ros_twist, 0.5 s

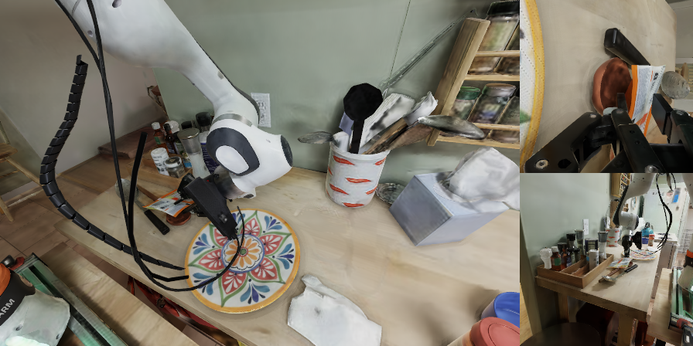R 355 -69 47, -30 80 -53, -1 55 84, 30. Camera 110 -494 448, 68 44 -59, 49 -87 -8

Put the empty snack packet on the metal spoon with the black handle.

twist: {linear: {x: -0.001, y: 0.005, z: -0.001}, angular: {x: 0.00, y: 0.00, z: 0.00}}
gripper: {position: 0.000}
